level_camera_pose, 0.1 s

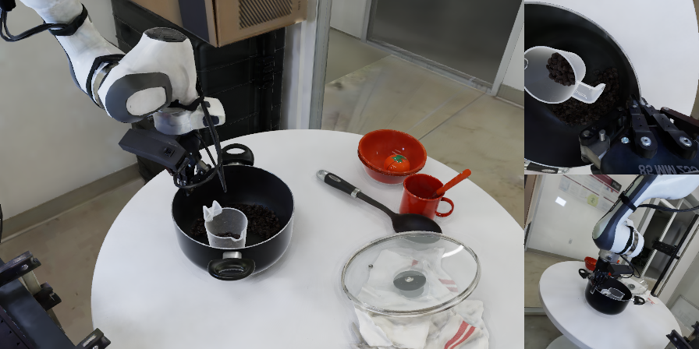R -158 648 743, 0 100 0, -85 0 52, 4. Camera 737, 0 63 77, 100 0 0
R460662436500600500415500552004

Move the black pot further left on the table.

R462663436500600499415500552000
